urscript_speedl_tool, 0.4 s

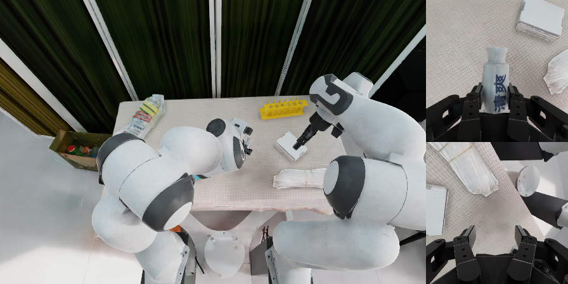R 343 869 485, -43 86 -26, -51 -47 -72, 56. L 123 954 501, 37 90 23, 78 -17 -60, 31. Camera 1098, -1 87 49, 100 1 0

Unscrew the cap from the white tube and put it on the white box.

speedl(in_tool([-0.107, 0.016, -0.009, -0.33, -0.27, 0.53]), a=5) # right
rq_move(88) # right
speedl(in_tool([0.048, -0.040, -0.024, -0.22, 0.08, 0.65]), a=5) # left
rq_move(255) # left
